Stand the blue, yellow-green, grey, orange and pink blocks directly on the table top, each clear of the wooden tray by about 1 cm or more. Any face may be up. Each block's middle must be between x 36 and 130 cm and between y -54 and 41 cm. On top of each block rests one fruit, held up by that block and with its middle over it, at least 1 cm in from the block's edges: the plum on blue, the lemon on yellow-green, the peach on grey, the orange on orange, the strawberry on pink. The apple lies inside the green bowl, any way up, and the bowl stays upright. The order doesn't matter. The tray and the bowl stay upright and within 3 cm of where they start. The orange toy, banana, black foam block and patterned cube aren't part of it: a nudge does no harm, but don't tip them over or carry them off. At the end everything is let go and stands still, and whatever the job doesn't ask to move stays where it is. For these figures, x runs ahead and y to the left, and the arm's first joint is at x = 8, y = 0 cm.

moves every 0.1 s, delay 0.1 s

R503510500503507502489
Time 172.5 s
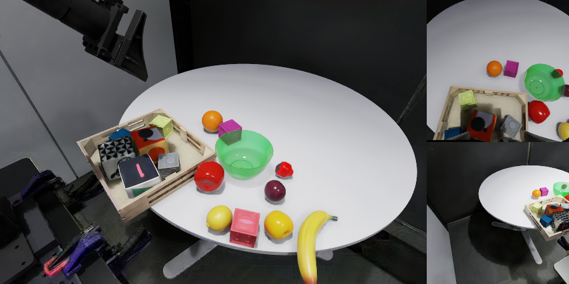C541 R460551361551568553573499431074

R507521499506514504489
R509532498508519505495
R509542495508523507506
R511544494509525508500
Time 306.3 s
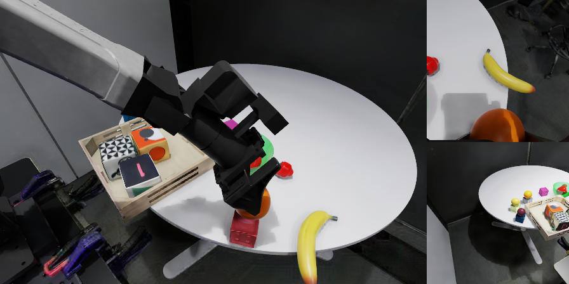C541 R519593313569572493511480403067

R500510494500503503500
R499511495500502503500
R499509495500502503500
R500506495500502502500
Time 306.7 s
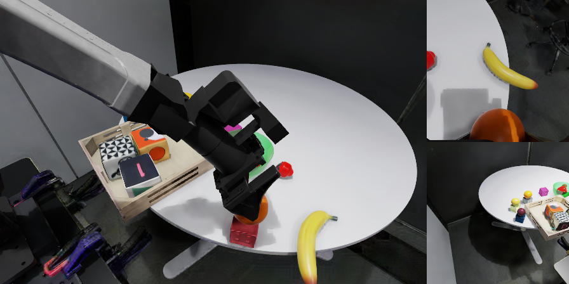C541 R518596313567574492511480403067

R500506495500502502500
R500507495500502502500
R500505495
R501502495
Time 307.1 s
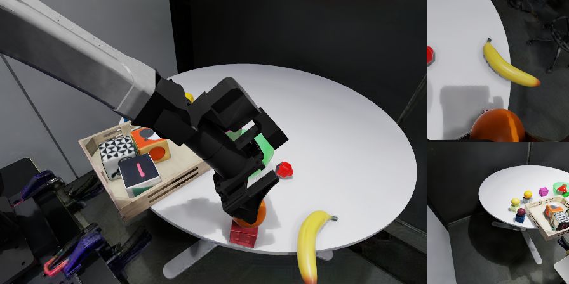C541 R517599312565576492512479403067

R501499495
R501498495
R501499495
R501499495
R501498496
R501499498
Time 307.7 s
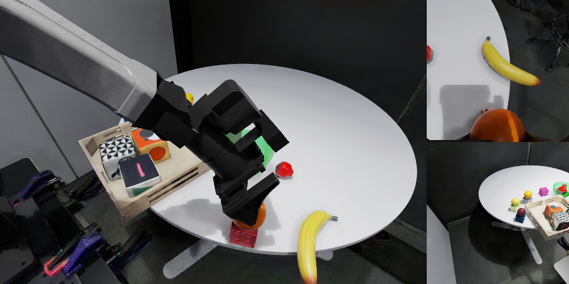C541 R518600312565576491511480403067

hold
hold
hold
hold
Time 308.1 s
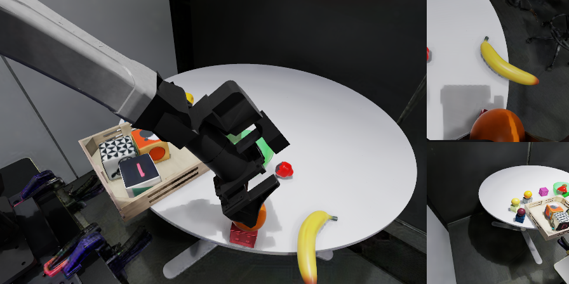C541 R518600311565576491510480403067

hold
hold
R501499500499500500514
R501499500499500500508
R501499501500500500506
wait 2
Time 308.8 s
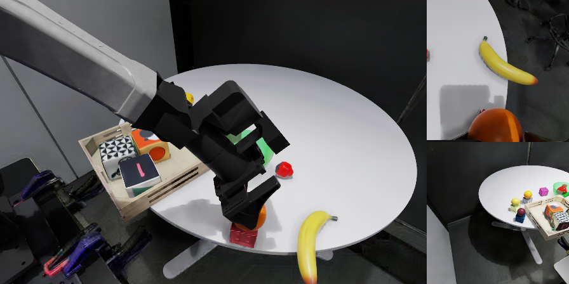C541 R518599311565576490510479403075

hold
R497485502501499497500
R494471502501499494500
R494458507505499493500
R495447511509499491500
R503449520517499493500
R511458529523498497500
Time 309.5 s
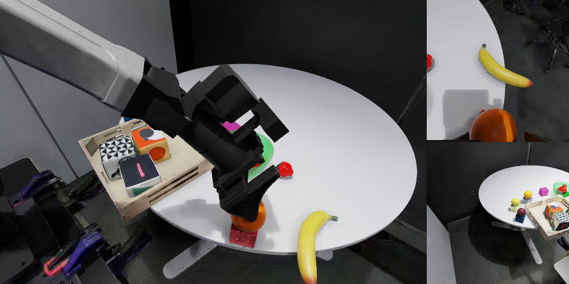C541 R517592311568573492508482402075

R519470536527498502500
R520480537529498506500
R518498536529498512495
R512511535528498517495
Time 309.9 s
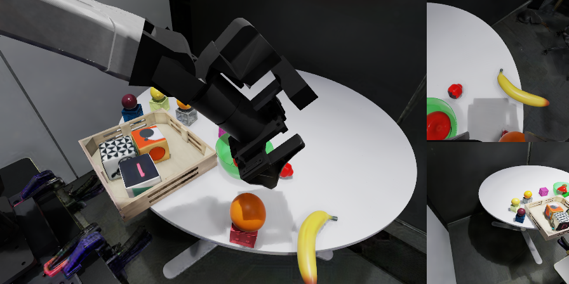C541 R527579321571570509508505400073

R509515535528498519489
R510511536528498519489
R512509536526497516492
R514508536523497514505
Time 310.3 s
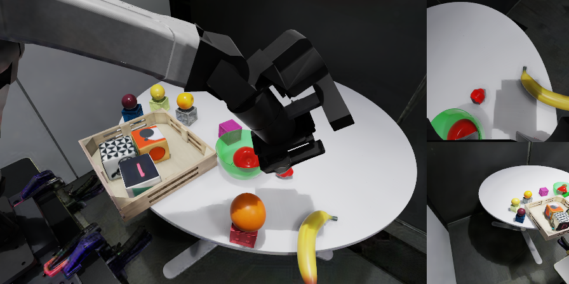C541 R536582332560575529505532406057

R513515534516496510500
R514520533510495507500
R513525529506495504500
R512525527505495502500
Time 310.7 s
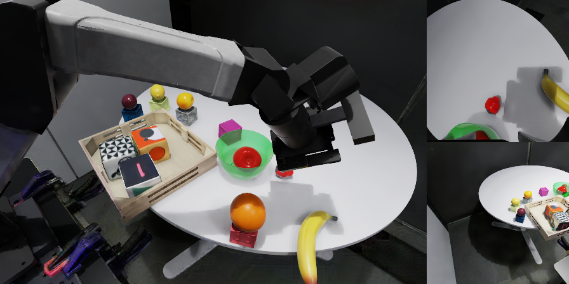C541 R543587338555575537503542409057

R507520524504495502500
R506517519504495501500
R505512515503496500500
R503511512503497500500
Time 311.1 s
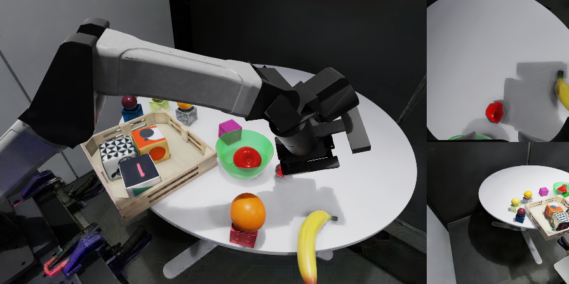C541 R546595342552576539504544410057

R502510512503497500500
R502509512503497500500
R503508513503497499500
R504506513503496499500
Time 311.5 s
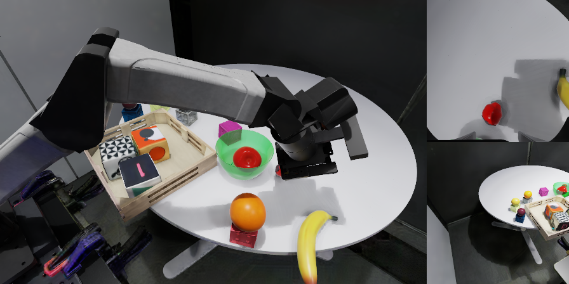C541 R546599343551577539504544410057

R504506513503496499500
R504505513503496498500
R500504511502497499500
R499502510502497499500
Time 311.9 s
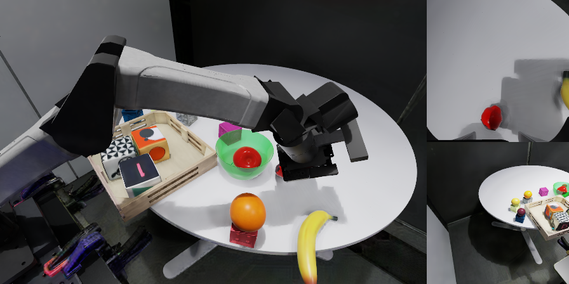C541 R548601344551576540504544410057

R500501510502497499500
R500501509502497499500
R500501509502497499500
R500501508502497499500
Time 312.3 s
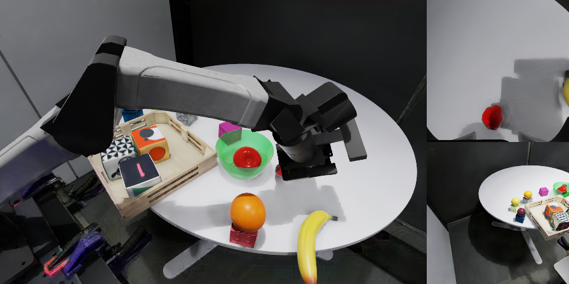C541 R547601345550577540505544410057

R501500506502498499500
R502499504
R503498501
R504497500
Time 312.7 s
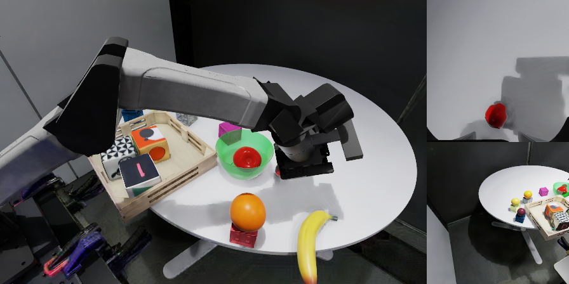C541 R546602347549576542506546411057

R504498499
R503498499
R502499499
hold
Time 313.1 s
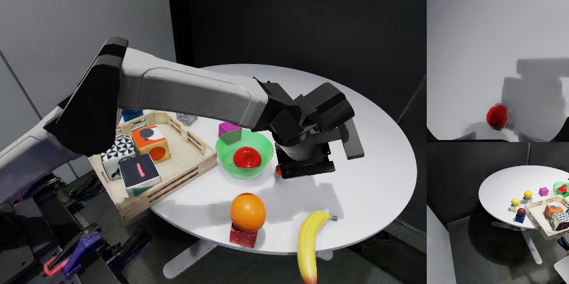C541 R547601347550575543507546411057

hold
hold
R504508503499499502500
R508515508499498503500
R507522510499497504500
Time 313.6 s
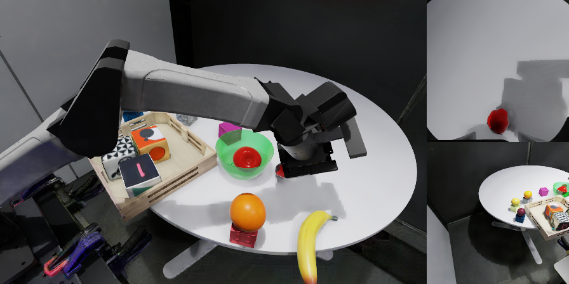C541 R550601347552574543508546412057

R496528511498497507500
R487527509498497509500
R485524509498497509500
R485518507498497508500
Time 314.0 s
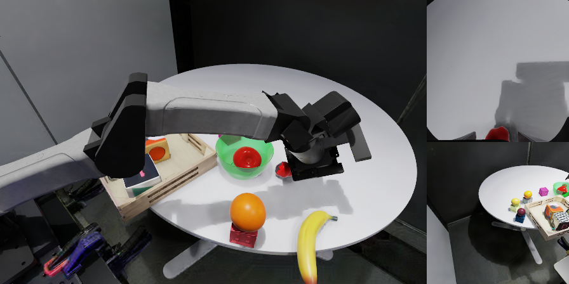C541 R555607350552573544510546412057

R487514505498497506500
R486514504498498506500
R487513503498498506500
R486515504498498507500
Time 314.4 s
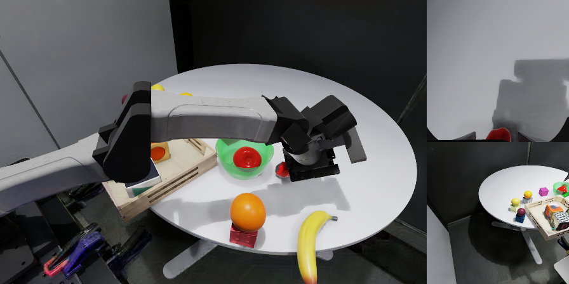C541 R554609352551574545510546412057

R485517504498498507500
R483517504497498508500
R483514502498498507500
R484513501498498507500
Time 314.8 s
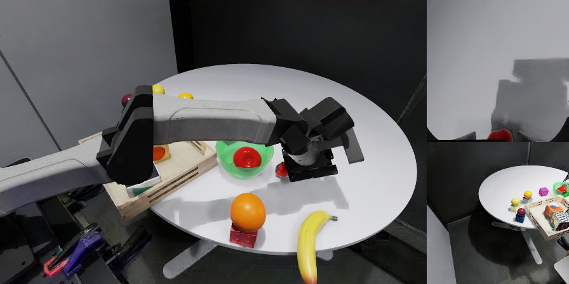C541 R554611353550574545511546412057

R485512499498498507500
R489505500498499505500
R489504500498499505500
R489505500498499505500
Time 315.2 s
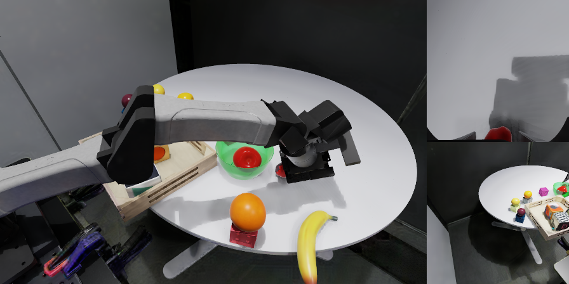C541 R553613354548575545510546412057

R490505499498499504500
R493504500498499503500
R495503500
R497502499
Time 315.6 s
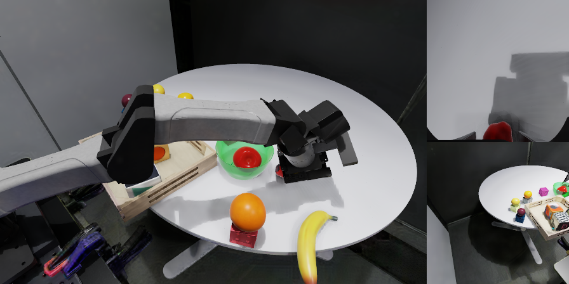C541 R550614354545578545509546411057

hold
R501500498
R502500499
R503500499
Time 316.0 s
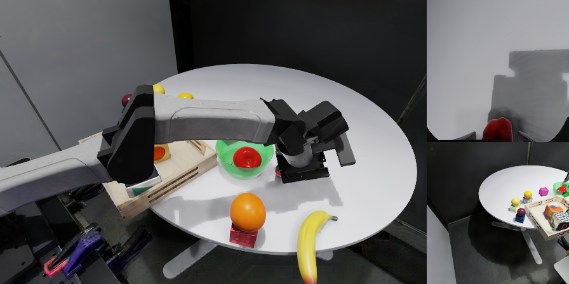C541 R550614354544578544509545411057

R502500499
R502500499
R502500499
R502500499
R503499499
R503498499
R503498499
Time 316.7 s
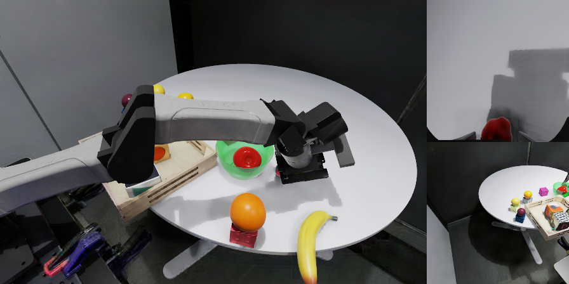C541 R549615354543579544509545411057

R503496500
R504493500
R505492500
R504492501
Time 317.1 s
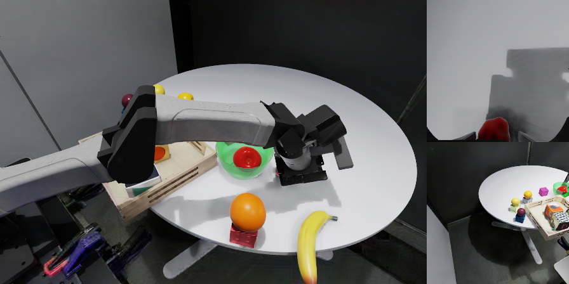C541 R549616353543579544508545411057

R504492501501500498495
R503492501501500498495
R503493501501500498489
R502495501501500499489
R501496501501500500489
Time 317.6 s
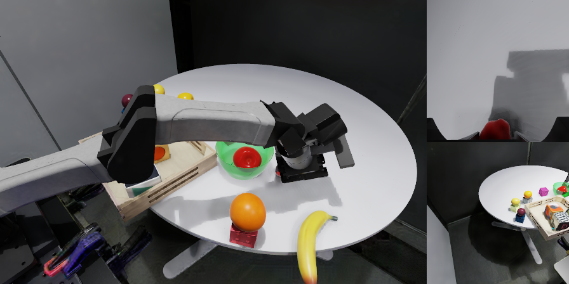C541 R550615354544578545510546411040

R500497499500500500489
R498499499500500501495
R493508499499500504489
R493508499499500504489
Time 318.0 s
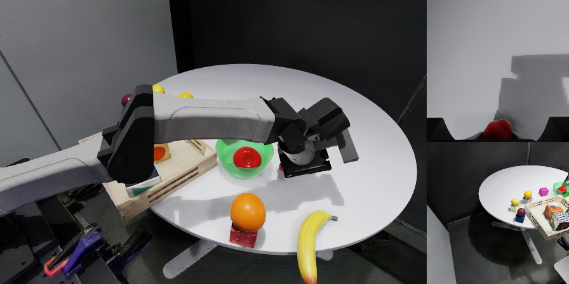C541 R552612354547576545511546412038

R493508499499500504495
R494507498499500503489
R495507499499500503495
R496506499499500502495
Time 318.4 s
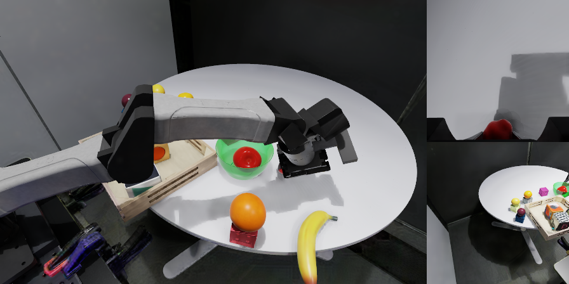C541 R551613354545577545510546412036

R498503499500500501495
R500503499500500500505
R501489499501500498500
R503472500502500494500
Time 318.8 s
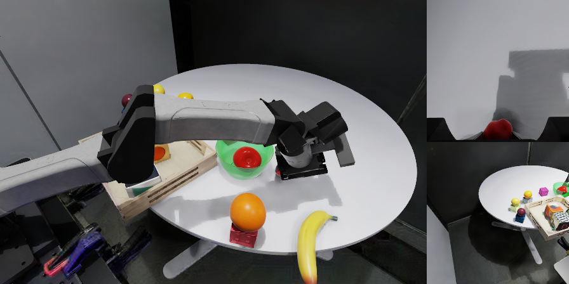C541 R549615354543579544509545411037

R505456500502500492500
R508443501503499490500
R514432503503498486500
R513426503503497485500
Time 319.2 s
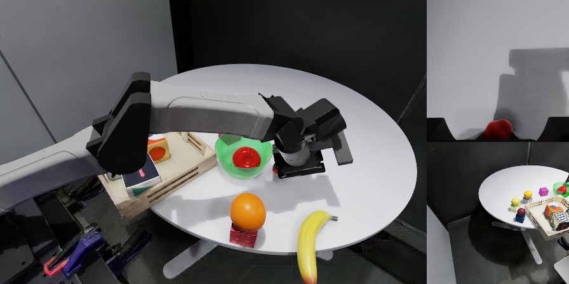C541 R548610353544578544509545411037

R507424506503496486500
R502425509503495488500
R493431516502493490500
R487437521502491491500
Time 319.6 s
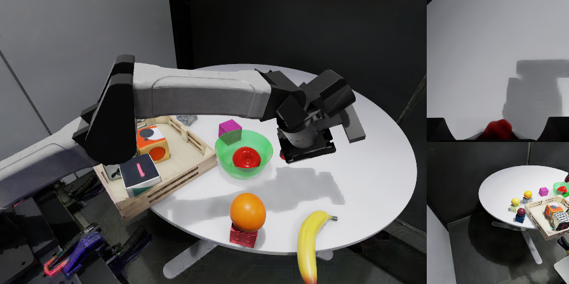C541 R550597354549574546514545412037

R478446530502489493500
R472453537502488494500
R467465539502487497500
R468474539502486498500
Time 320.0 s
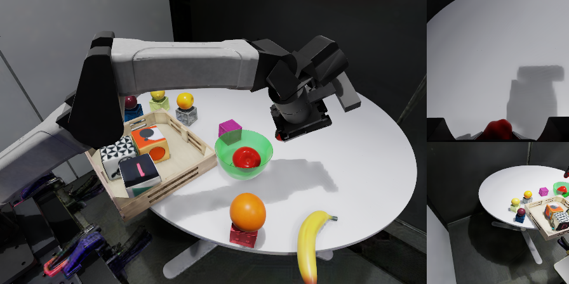C541 R544587361548573549523544413037

R469480537502486498500
R469483535502487498500
R467482534502487498500
R470477536503487496500
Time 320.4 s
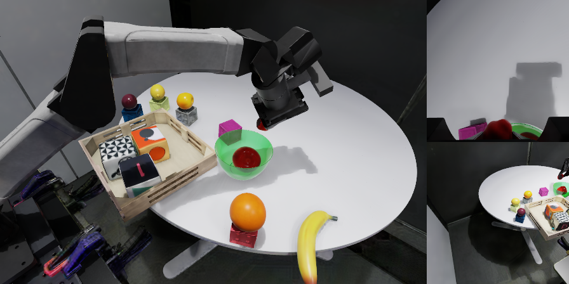C541 R532588372538576553532543415037

R472474538504486495500
R473473538505486495500
R473478537504487496500
R472484535504487497500
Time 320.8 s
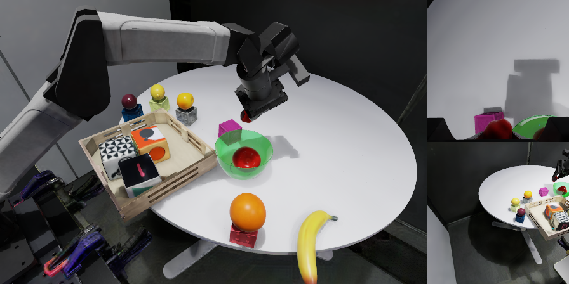C541 R524588382532576556540543419037

R473493532503489499500
R475500529502490500500
R484505521502493500500
R491510514502495501500
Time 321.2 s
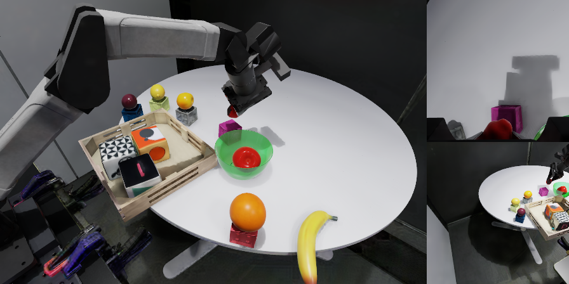C541 R516590390525578558547543423037

R496516509502496502500
R499514507502497501500
R500518505501497502500
R500522505501497502500
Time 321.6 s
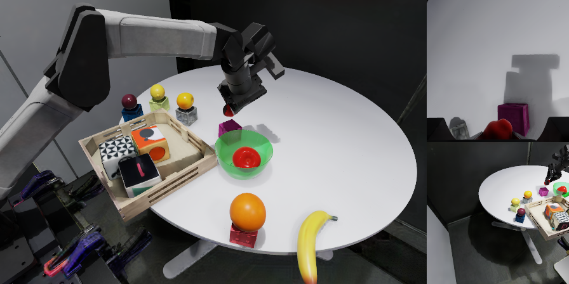C541 R514591392523578558548543424037

R501524505501498502500
R501521505501498502500
R501519506502498502500
R502519505502498502500
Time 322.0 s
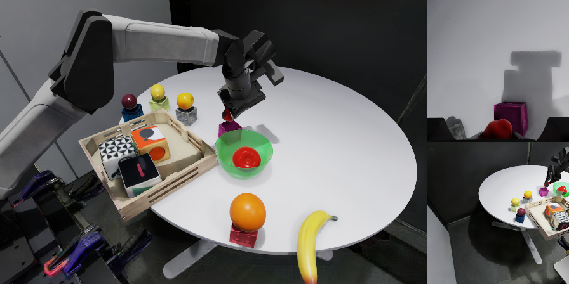C541 R513595392521579557548542423037

R502519506502498501500
R502516506502498501500
R503511507503498500500
R503509507503498500500
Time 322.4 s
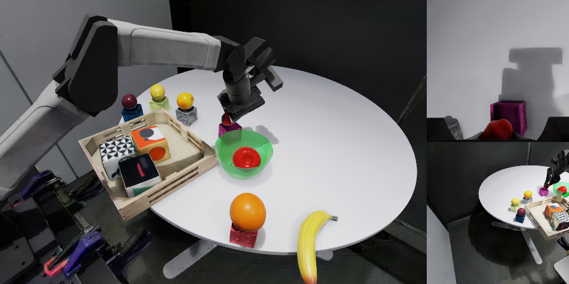C541 R513599392520581556547542422037

R503508507503498500500
R503507507503498499500
R504506507503498499500
R504504507503498499500
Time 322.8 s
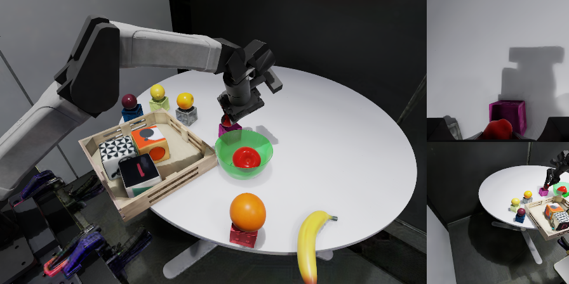C541 R512600392519581556547543423037

R504501505503498499500
R504497504503499498500
R503497503
R502498502
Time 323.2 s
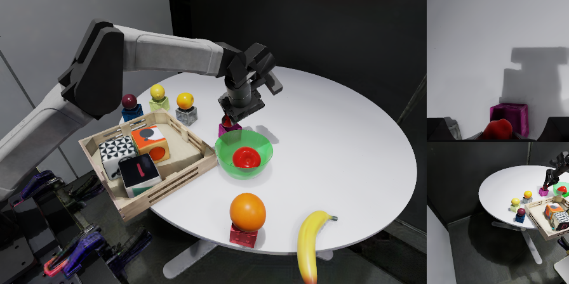C541 R513601393519579559548545425037

hold
R499501498
R498501498
R498501498
R498501498
R498501498
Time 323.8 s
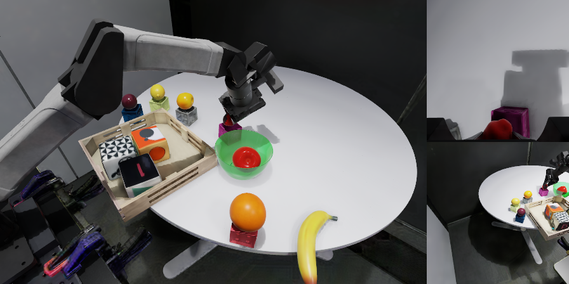C541 R514601394519578559549545425037

R498501498
hold
hold
R500498499
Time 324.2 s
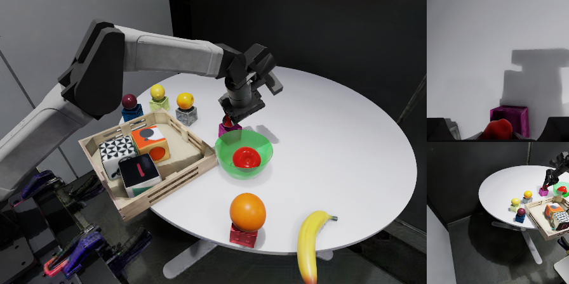C541 R513602394519579559548545425037

R500497499
R500497499
R500498499
R499498499
R500498499
R499498500499500500517
R499498500499500500517
R500498499499500500512
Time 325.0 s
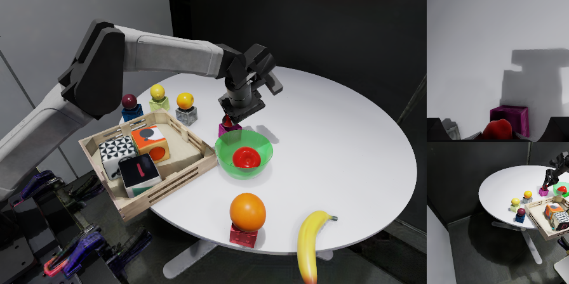C541 R513602394519579559548545425049

R500498499
R500498500
R500497500
R501497500
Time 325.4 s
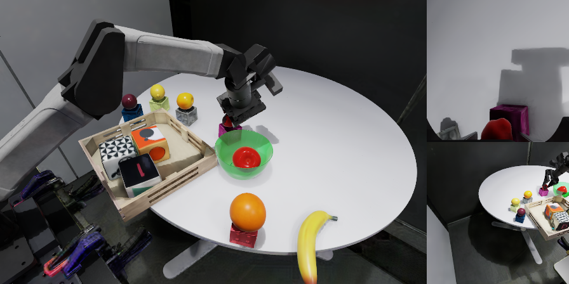C541 R513602393518579559548545425053

R501486497501501498500
R501475495502501496500
R499465492502501495500
R499455490503502494500
